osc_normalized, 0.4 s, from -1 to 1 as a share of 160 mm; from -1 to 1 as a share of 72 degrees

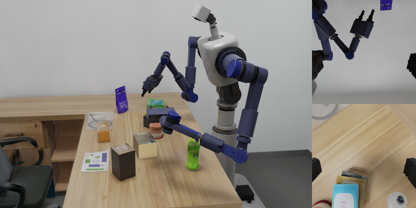R 395 -326 224, 40 -31 -86, -61 -80 0, 81. L 364 130 288, 3 -100 3, 100 3 1, 81. Camera 562 1773 913, -10 -93 -34, -99 11 0

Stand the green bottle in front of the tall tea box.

[0.000, 0.000, 0.000, 0.000, 0.000, 0.000, -1.00, -0.372, -0.025, 0.039, 0.116, -0.407, -0.173, -0.99]
